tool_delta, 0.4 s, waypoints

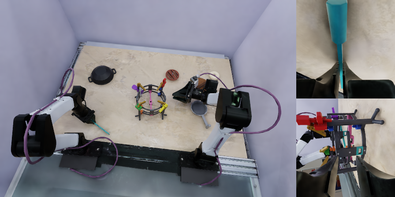R 172 770 436, -90 22 37, 24 97 0, 33. L -299 851 302, 0 100 3, 57 -2 82, 6. Camera 864, 2 88 47, 100 -2 0

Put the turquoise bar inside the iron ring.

R500488504489503493508 L496494481503498501494
